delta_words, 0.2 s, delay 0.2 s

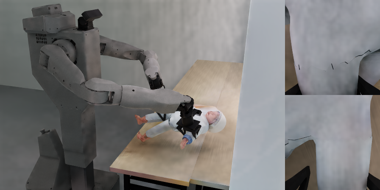R 248 760 1470, 20 94 27, 77 1 -63, 64. L 127 750 1659, 24 89 -40, -31 -32 -89, 53. Base. Head 0 52. Camera 881, 0 34 94, 100 0 0

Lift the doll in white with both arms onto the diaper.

R right 2 up 7 away 16 tipaway 1 close 41 L right 3 up 8 away 16 tipaway 0 close 41 B500500498
